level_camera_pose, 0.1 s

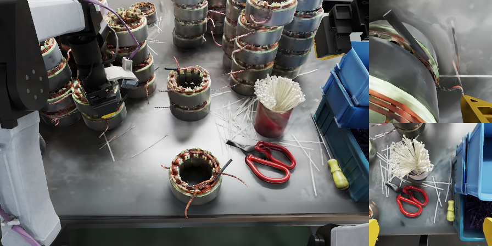R 272 232 361, 0 89 46, 100 0 0, 93. L -221 457 480, 0 100 -4, 50 -4 -87, 58. Camera 539, -2 74 67, 100 2 0
R568558340500589546600500500093 L445614370500600496550496413058

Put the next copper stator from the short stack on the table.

L445614371500600498550499413058
